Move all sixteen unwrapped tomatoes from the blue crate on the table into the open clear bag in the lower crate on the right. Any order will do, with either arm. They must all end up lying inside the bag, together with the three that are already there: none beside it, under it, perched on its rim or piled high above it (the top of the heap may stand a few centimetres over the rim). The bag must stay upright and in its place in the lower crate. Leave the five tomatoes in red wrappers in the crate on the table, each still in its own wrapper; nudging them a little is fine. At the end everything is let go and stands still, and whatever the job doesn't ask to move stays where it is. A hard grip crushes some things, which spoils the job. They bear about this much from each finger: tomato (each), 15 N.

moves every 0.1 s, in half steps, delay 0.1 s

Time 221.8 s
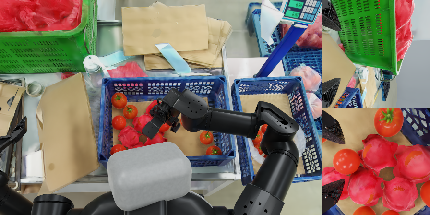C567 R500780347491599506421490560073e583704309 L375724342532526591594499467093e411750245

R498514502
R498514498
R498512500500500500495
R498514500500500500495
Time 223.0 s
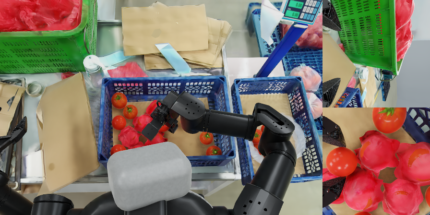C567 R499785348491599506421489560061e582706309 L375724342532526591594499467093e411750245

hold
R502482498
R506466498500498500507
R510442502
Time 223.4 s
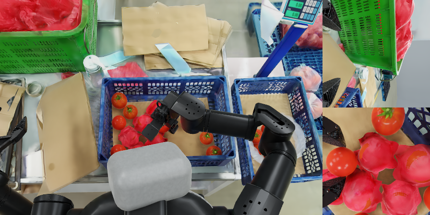C567 R500782347492600505420490560061e583705309 L375724342532526591594499467093e411750245

R516430505
R534414504502498500500
R552404503500494500500
R566400503500490498500
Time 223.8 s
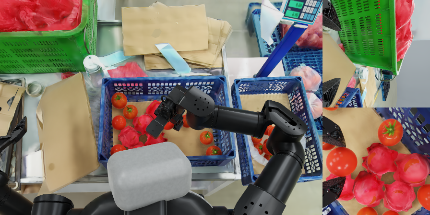C567 R507767345492600504419491557061e590698307 L375724342532526591594499467093e411750245

R574402504502488498500
R580410500502486498500
R586418500502486498500
R578436500502488498500
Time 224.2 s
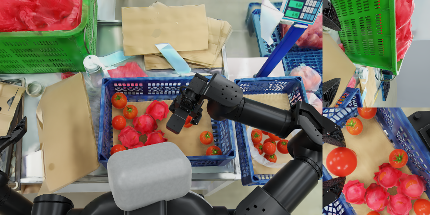C567 R523750344494600502412493548061e601689301 L375724342532526591594499467093e411750245

R570450499500490498500
R566462497500490496500e534462466
R568466501500490496500e532462464
R570472497500490498500
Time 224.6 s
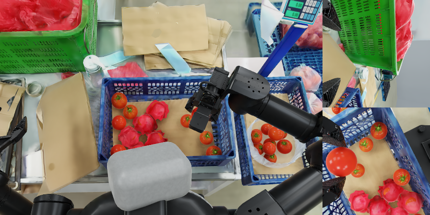C567 R536742343496600501408496539061e608683293 L375724342532526591594499467093e411750245

R572478498500492498500
R572486496498492498500
R572490496498490498500
R574498496500490498500
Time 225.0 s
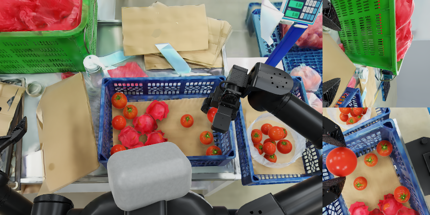C567 R550740341497600499405498531061e613680286 L375724342532526591594499467093e411750245

R572502494500490498500
R570510493498490498500
R571514491496490498500
R571522491496490498500
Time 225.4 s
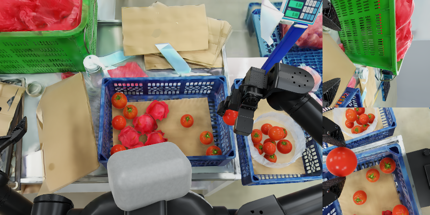C567 R564741339499600498402499521061e616679280 L375724342532526591594499467093e411750245

R571524491498490498500
R569530491498490496500
R567532491496490496500
R563536489496488498500
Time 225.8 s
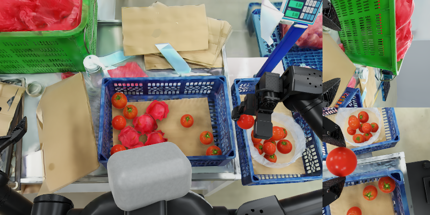C567 R577747337501600497401502512061e618680276 L375724342532526591594499467093e411750245

R563538491496490498500
R563540491496490498500
R561542491498488498500
R559544491498490498500
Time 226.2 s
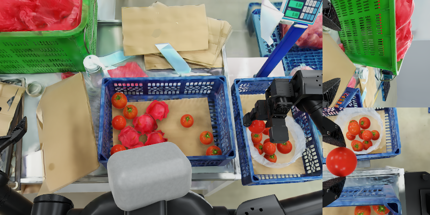C567 R589755335503600495400503502061e618681276 L375724342532526591594499467093e411750245

R557542491496490498500
R554544493496490498500
R550546494498488498500
R550546492498488498500
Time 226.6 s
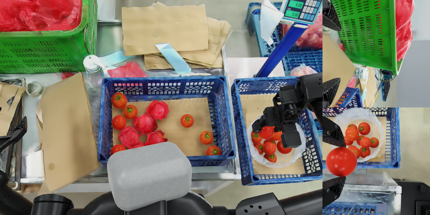C567 R601765333505600493400505493061e617683277 L375724342532526591594499467093e411750245

R548546492496490500500e498500508
R546548494496490500500e498488508
R550546496498488498500
R546546496498488498500
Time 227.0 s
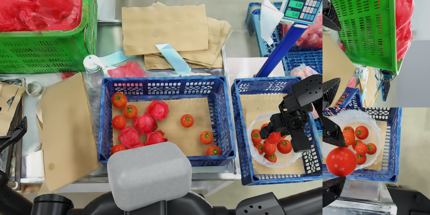C567 R611776331506599491401504484061e617683278 L375724342532526591594499467093e411750245

R542548494498488498500
R540552492498488498500
R538554492498488498500
R543556486496488498500
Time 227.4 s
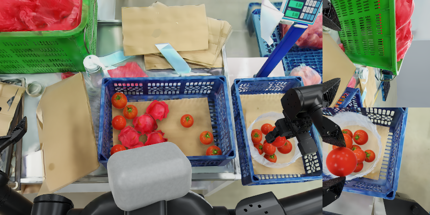C567 R620786330508599490403505476061e617685277 L375724342532526591594499467093e411750245

R543558486496488500500
R541558486496490500500
R541560486496492498500
R539560486496492498500
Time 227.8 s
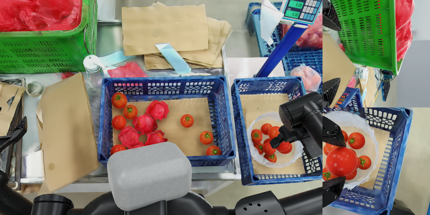C567 R628798329509599489405505469061e616688278 L375724342532526591594499467093e411750245

R539562486496490498500
R539562486496492498500
R539562486496492500500
R537562488
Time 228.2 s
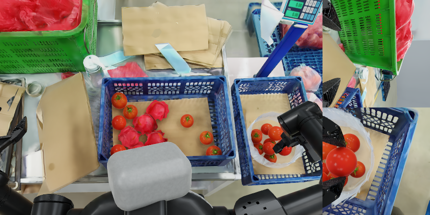C567 R635810327510599488408505462061e614692280 L375724342532526591594499467093e411750245

R535562486
R521538489
R512534491
R508538498
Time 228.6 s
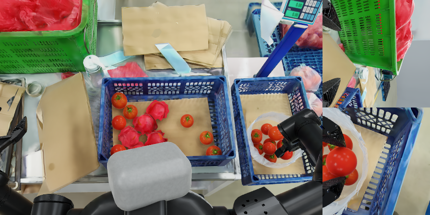C567 R639819326510599488408505461061e612697282 L375724342532526591594499467093e411750245

R506538494
R506528494
R504522496
R502520498
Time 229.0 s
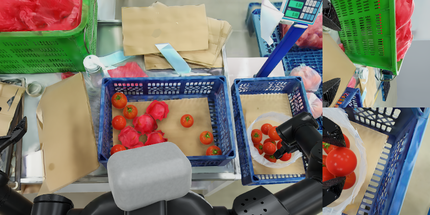C567 R640826325511599487408505461061e609701284 L375724342532526591594499467093e411750245

R502518498
R502514498
R502514498
R502514498
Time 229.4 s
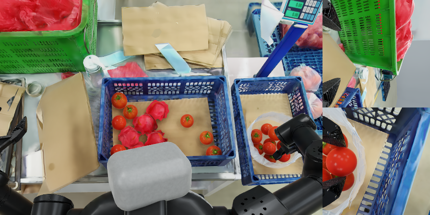C567 R641829325510599487408505461061e608703285 L375724342532526591594499467093e411750245

R500514498
R500508498
R498504500
R496504500
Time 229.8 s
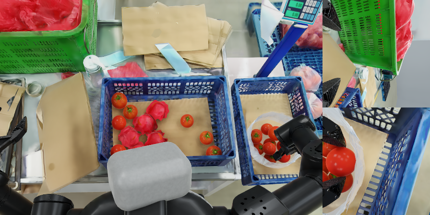C567 R641830324511599487408505462061e607705286 L375724342532526591594499467093e411750245

R496504500
R496502500
R494502500
R494502500
R496502500
R496500500498500500514
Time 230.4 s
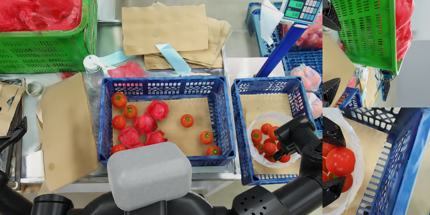C567 R641830324511599487408505462061e607705286 L375724342532526591594499467093e411750245

R496500500498500500510
R500496504500500500507
R506492502
R506482502
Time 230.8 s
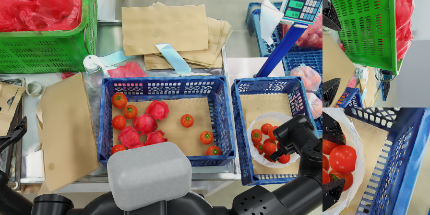C567 R640831324510599487408504461070e607704286 L375724342532526591594499467093e411750245

R504474504
R502456506
R502442508
R495424520502502498500
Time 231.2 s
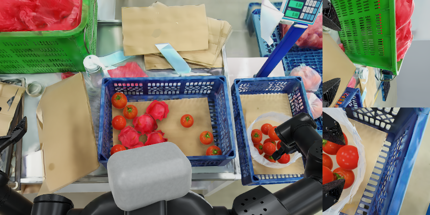C567 R639823324510599486408504462070e610699284 L375724342532526591594499467093e411750245

R489412527502504498500
R478406541504506498500
R474404545504508498500
R470408547504508498500
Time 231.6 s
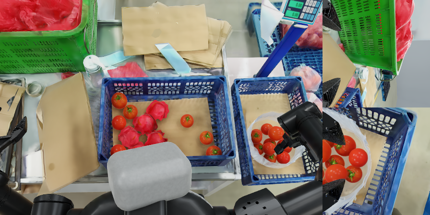C567 R635806329510598485406505466070e613691283 L375724342532526591594499467093e411750245

R470410547504510498500
R472422539504508498500
R476430533504504498500
R483448521
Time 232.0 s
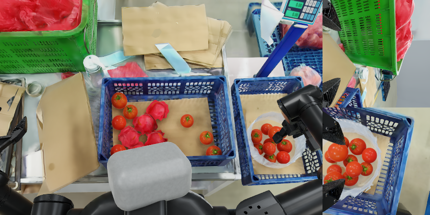C567 R629791335510598486404506471070e613687284 L375724342532526591594499467093e411750245

R489458515502502498500
R496476508
R502490506
R504498502
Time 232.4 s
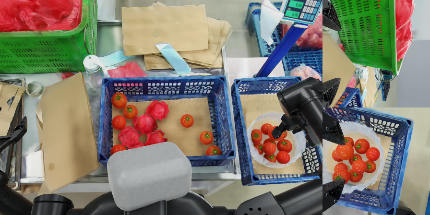C567 R627786336510599487404506472070e613685285 L375724342532526591594499467093e411750245

R504498502
R504498502
R504496502
R504498500
R504498500
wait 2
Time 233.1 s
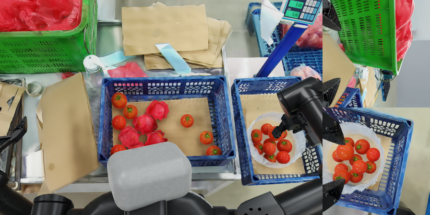C567 R627786337511599487404507472070e613684285 L375724342532526591594499467093e411750245

hold
R496484500500502500508
R490470502500502500508
R476450505502502502507
R464436504
R448420503502504500500
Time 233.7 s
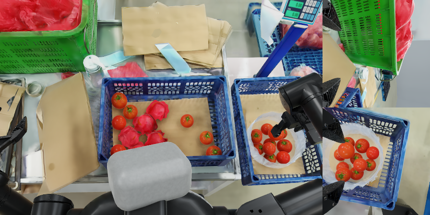C567 R622777336509599486404506474078e613679285 L375724342532526591594499467093e411750245

R438410503500506500500
R430414503500508500500e485422517
R432426503502508498500
R438450495500508498500
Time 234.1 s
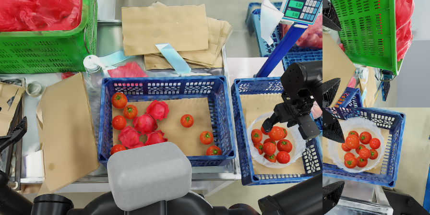C567 R607761336508599486402505478078e611666287 L375724342532526591594499467093e411750245

R442462495500508500500
R444468491498506500500
R438470491498506500500e484450505
R436474491498506500500e480450507
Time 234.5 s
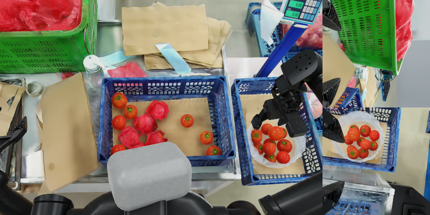C567 R594754335506599485401504484078e609659288 L375724342532526591594499467093e411750245

R439476487
R437482487498504500500
R433484487498506500500
R435486487498506500500
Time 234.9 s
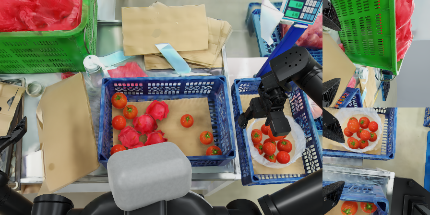C567 R581750334505599484401504489078e606651289 L375724342532526591594499467093e411750245

R433486487498506500500
R431490487498506500500
R431492485498504500500
R431496483496504500500
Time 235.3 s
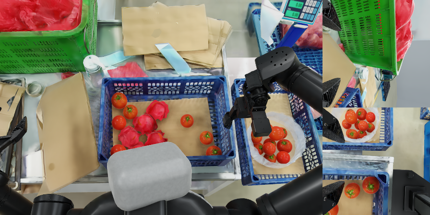C567 R566748332504599483400503494078e601645291 L375724342532526591594499467093e411750245

R431496485496506500500
R431500485498506500500e481492515
R431502485498504500500e483496515
R427506480498504502500
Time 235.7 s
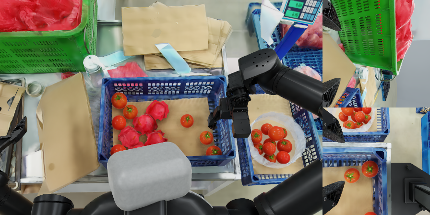C567 R552747330503598482400503499078e596642295 L375724342532526591594499467093e411750245

R429508482498504500500
R429510480496504500500
R429512480496504500500
R429516478498504502500e473506527
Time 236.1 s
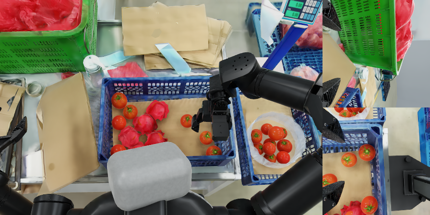C567 R538749328502598481400503504078e590641299 L375724342532526591594499467093e411750245

R429520478498504502500e473510529
R431524477496504500500
R433526479496504500500
R435530477496504500500
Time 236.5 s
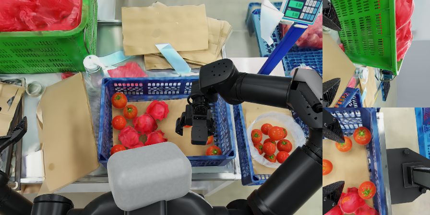C567 R524753325501598481400502508078e583641305 L375724342532526591594499467093e411750245

R437534477498504500500
R439538475498502500500e464526532
R445540475496502502500e468532532
R465528480
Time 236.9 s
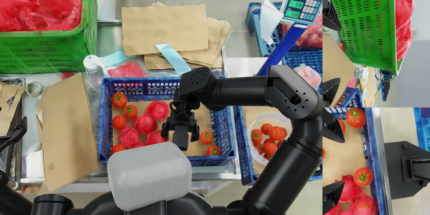C567 R512760322500598480401502511078e576644311 L375724342532526591594499467093e411750245

R473526485
R472528491500502500500
R473528485
R481522487498502500500
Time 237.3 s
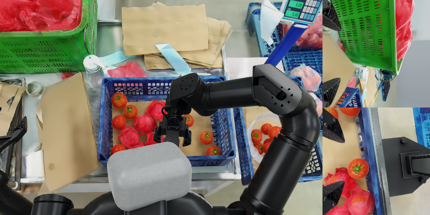C567 R507765320499598480401502512078e571647315 L375724342532526591594499467093e411750245

R485518487
R488518491
R490516492
R490514494
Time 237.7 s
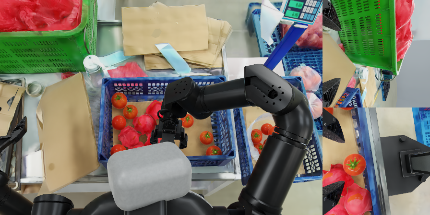C567 R504769319499598479401501512078e568649316 L375724342532526591594499467093e411750245

R490512494
R492514496e498520508
R492512496e500520508
R496508496
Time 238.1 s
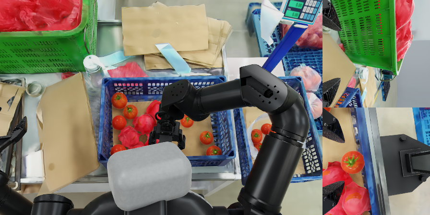C567 R503771318499598479401502512078e567651317 L375724342532526591594499467093e411750245

hold
hold
hold
R500522494
R500540492
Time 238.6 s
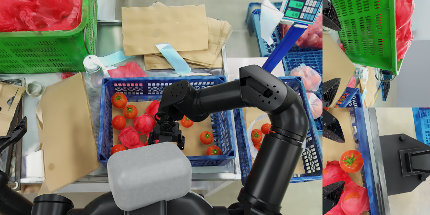C567 R502772318498598480401501513078e567653318 L375724342532526591594499467093e411750245

R502534490
R502528492
R500526494
R502520492e506526506
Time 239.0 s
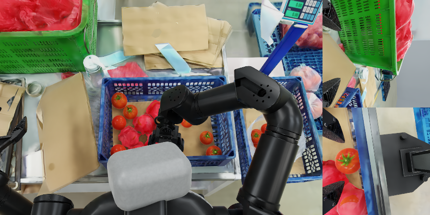C567 R502779317499598479401501512078e566657320 L375724342532526591594499467093e411750245

R502516494498500498495e508526504
R498514494498500500495
R498514496500500500495
R498514496500500500494
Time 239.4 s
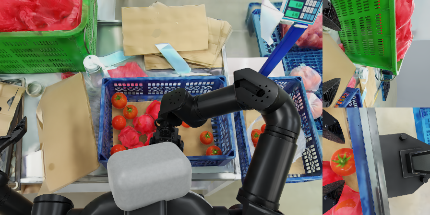C567 R502781316499598479401502512074e566660320 L375724342532526591594499467093e411750245

R500514494500500500494
R502512494500500500494
R502510494498500500494
R500512492498500500494e506518502
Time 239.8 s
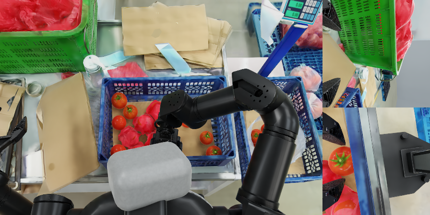C567 R502783316499598479401502513067e566662321 L375724342532526591594499467093e411750245

R500508496500500500494e506516502
R498502496500500500494
R500500498500500500495
hold
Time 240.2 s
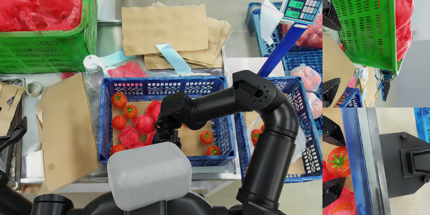C567 R502784316499598479401502513061e567663321 L375724342532526591594499467093e411750245

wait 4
R502486502
R506470508
R507448520
R507436528
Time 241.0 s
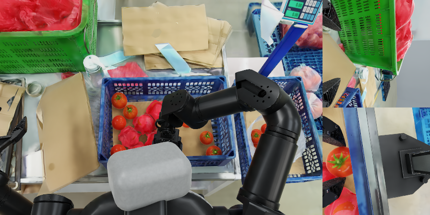C567 R504780316500598478401502512061e570660319 L375724342532526591594499467093e411750245

R524422531502498502495
R542412532504498502507e568464461
R558408535508498504500e585468450
R563408531510496506500
